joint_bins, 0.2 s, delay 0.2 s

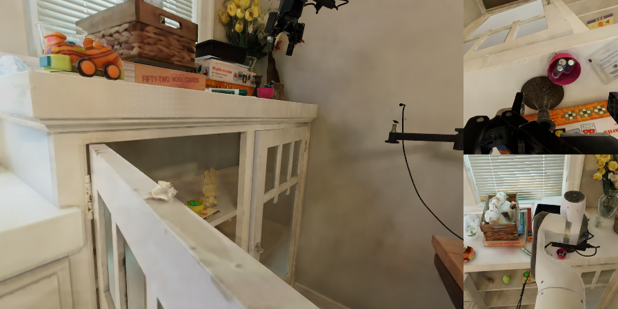R joints -33 12 4 -81 -1 109 0, 605 -337 147, 21 -11 -97, 46 89 0, 87. Camera 383 491 -33, 40 -89 -19, -91 -42 5

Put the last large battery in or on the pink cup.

done
